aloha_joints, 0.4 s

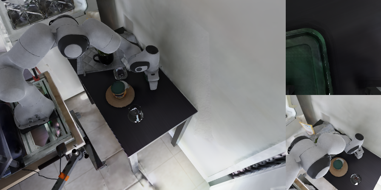R joints -6 55 -7 -91 6 145 53, 658 -148 19, -2 -4 -100, -38 -92 4, 74. Camera 236 -742 1097, 26 43 -87, 85 -53 0
[-0.103, 0.957, -0.123, -1.592, 0.102, 2.527, 0.922, 0.95]

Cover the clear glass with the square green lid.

[-0.213, 0.961, -0.116, -1.635, 0.112, 2.580, 0.848, 0.95]
